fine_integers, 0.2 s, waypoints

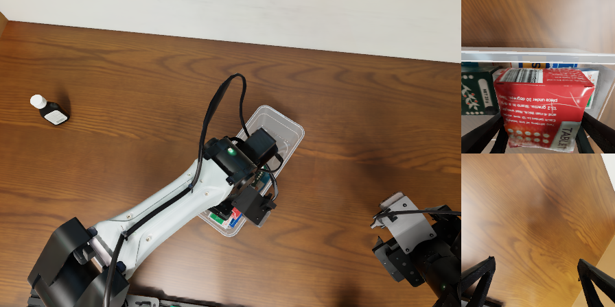R 232 -303 214, 49 -11 -86, 59 -69 43, 87. L 277 25 82, -1 2 -100, -87 49 2, 60. Camera 156 -1 761, 31 5 -95, 12 -99 -1
23178,-30341,21436,25636,10546,6156,8736,27700,2499,8196,15859,-27075,-368,5984

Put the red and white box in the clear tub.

23233,-30251,21439,25636,10471,6224,8812,27700,2499,8196,16005,-26984,-472,7660
